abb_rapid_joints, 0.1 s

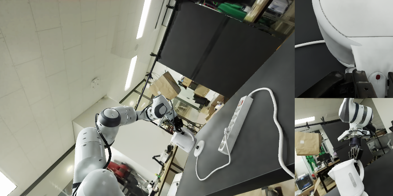R joints 19 46 -2 -79 41 125 81, 692 334 181, -5 54 -84, 100 5 -2, 19. Camera -46 -571 345, 68 71 17, 46 -23 -86
MoveAbsJ [19.0,45.6,-1.8,-78.5,41.3,125.0,80.9], vmax, fine, tool0;
g_MoveTo 19.0;

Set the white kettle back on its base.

MoveAbsJ [19.7,44.8,-1.9,-80.6,42.4,128.6,82.0], vmax, fine, tool0;
g_MoveTo 0.0;
